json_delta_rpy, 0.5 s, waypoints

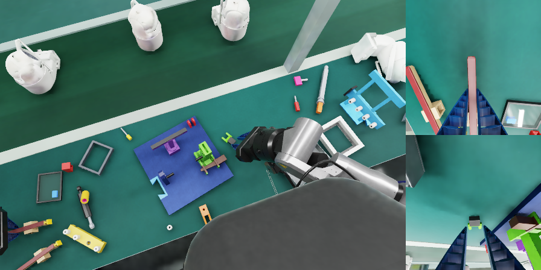R 367 -169 37, 43 24 -87, -50 87 0, 26. L 321 528 42, 0 7 -100, 100 -7 0, 12. Camera 144 23 878, 31 -11 -94, -33 -95 0

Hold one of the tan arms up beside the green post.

{"right": {"position": {"x": 0.3, "y": 0.1, "z": 0.0}}, "left": {"position": {"x": 0.0, "y": -0.6, "z": 2.0}, "rotation": {"roll": -0.1, "pitch": 0.0, "yaw": 0.1}, "grip": 0.00}}
